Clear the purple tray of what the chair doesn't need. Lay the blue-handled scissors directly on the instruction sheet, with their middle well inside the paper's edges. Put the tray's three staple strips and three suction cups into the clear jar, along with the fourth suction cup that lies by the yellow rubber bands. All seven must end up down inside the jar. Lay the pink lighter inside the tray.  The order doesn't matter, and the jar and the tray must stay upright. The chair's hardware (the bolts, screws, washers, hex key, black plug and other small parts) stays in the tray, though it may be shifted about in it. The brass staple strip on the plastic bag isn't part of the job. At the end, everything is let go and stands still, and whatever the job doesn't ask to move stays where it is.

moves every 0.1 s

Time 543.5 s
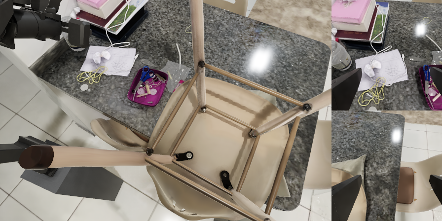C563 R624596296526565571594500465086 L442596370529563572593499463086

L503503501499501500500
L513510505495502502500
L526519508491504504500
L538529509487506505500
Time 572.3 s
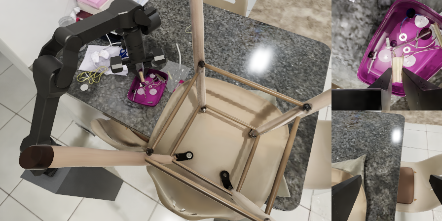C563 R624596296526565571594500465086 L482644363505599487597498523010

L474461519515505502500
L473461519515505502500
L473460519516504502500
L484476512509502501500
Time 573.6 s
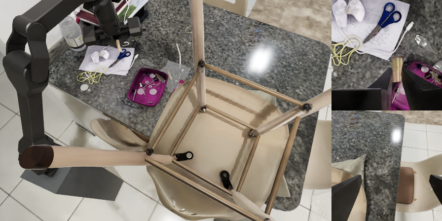C563 R624596296526565571594500465086 L459627388500598522597495525010

L404488586523480509500
L390484578523478511500
L389482561520478512500
L405484540515482511500
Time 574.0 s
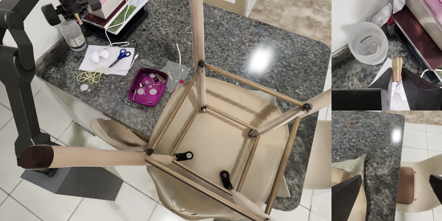C563 R624596296526565571594500465086 L417621417476586546586497550010

L439488521509488508500
L475495508504495503500
L496499502
hold
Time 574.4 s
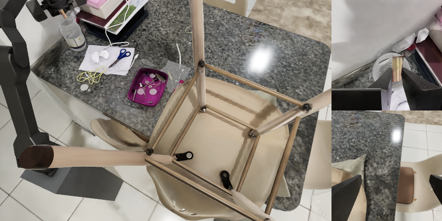C563 R624596296526565571594500465086 L407620421469582548583498556010

hold
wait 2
L500509502
L498527505
L498533505
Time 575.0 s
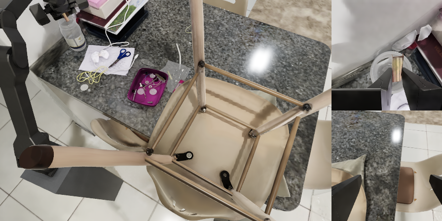C563 R624596296526565571594500465086 L406626422469582549583498556010

L499520502
L500504500
L500498500
hold
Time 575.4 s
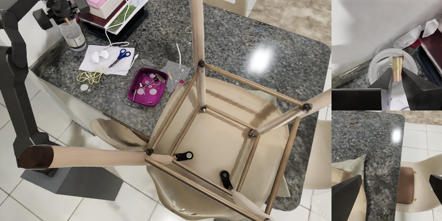C563 R624596296526565571594500465086 L406629422469582549583498556010

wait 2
L500499500500501500507
L500499500500501501507
L500497500500500501505
L500497500
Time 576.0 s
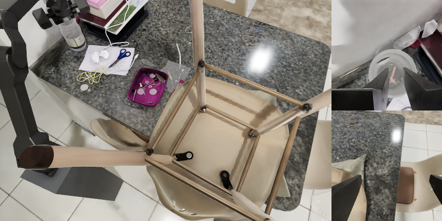C563 R624596296526565571594500465086 L406628422469581549583499556017

L501491498
L503486496
L509482485
L515479477
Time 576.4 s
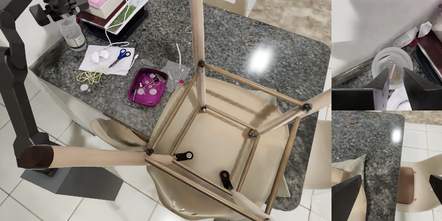C563 R624596296526565571594500465086 L408622419468581549583499556016

L511488484
L504496495
hold
hold
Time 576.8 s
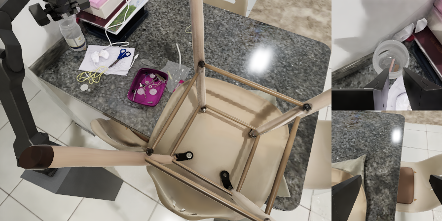C563 R624596296526565571594500465086 L410620416468581549583499556016

hold
hold
L505503500500501498500
L520507500499501494500
L541515499498501490500
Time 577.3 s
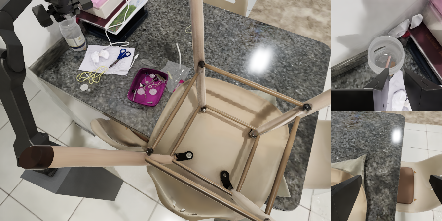C563 R624596296526565571594500465086 L415622416473583548583495555016

L562522496496502485500
L578529490494502482500
L588532482491501480500
L594534473488499479500
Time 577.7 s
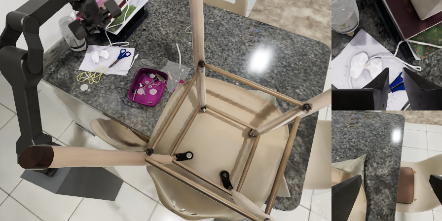C563 R624596296526565571594500465086 L446633410494592540581481556016

L596535463484498480500
L593532455482498482500
L586530448481497484500
L576527445481496488500
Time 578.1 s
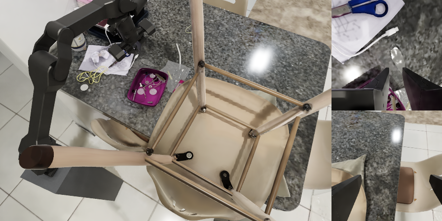C563 R624596296526565571594500465086 L482646391515598517573478565016

L565524446481495491500
L552518452484496494500
L537512462488497496500
L521508477493498498500
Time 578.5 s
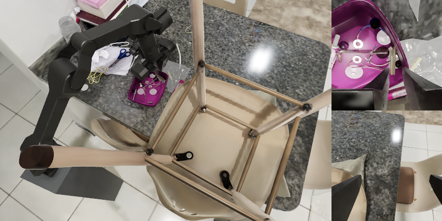C563 R624596296526565571594500465086 L500652373521598498568487572016

L507503491497499499500
hold
hold
hold
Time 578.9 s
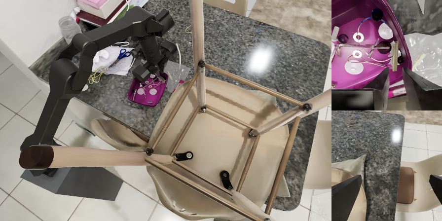C563 R624596296526565571594500465086 L501653372521598497567488573016

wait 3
L501502500500501499500
L501504500500501498500
L502505500500501497500
L501505500499500497500
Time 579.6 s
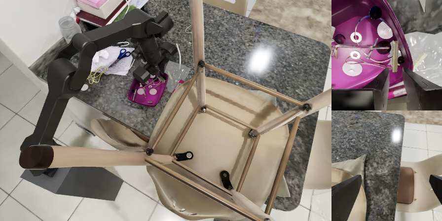C563 R624596296526565571594500465086 L501654372524597497568486572016

L501504500499500497500
L501503500
L501503500500500497500
L501503500
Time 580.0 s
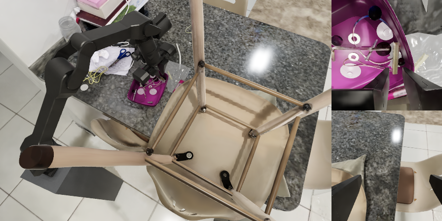C563 R624596296526565571594500465086 L502656372527596496567484573016

L501505499500501497500
L501504499500501497500
L502505500499500497500
L502502500
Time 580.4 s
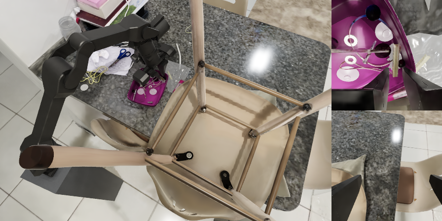C563 R624596296526565571594500465086 L502657372530595496567482572016

L500504500
L500505500
L500505500
L500505500
